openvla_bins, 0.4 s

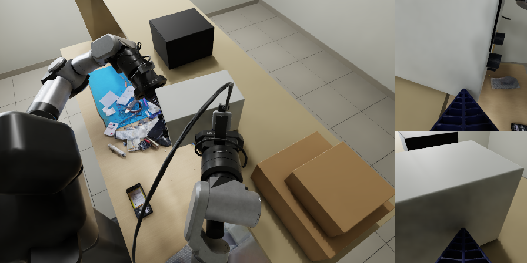R 63 -25 644, 5 -62 78, 100 4 -3, 0. L -110 -79 752, 61 78 -15, -77 53 -36, 0. Camera 1060, 1 -55 -83

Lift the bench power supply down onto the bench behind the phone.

130 125 131 128 128 128 0 124 134 124 129 131 132 0
